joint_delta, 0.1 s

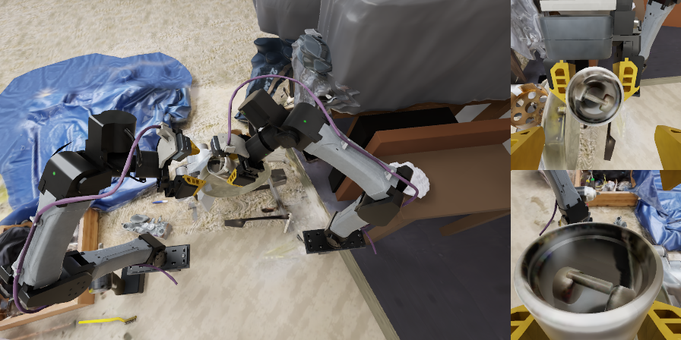R joints 53 85 103 -69 -35 -34, 134 19 549, -14 75 -64, 99 17 -1, 55. L joints -41 62 95 -70 35 22, 119 84 606, 13 -86 -50, -99 -16 2, 80. Camera -173 -31 1107, 47 -3 -88, -11 -99 -2

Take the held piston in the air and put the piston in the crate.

R500500500501500500459 L453499456581455461501
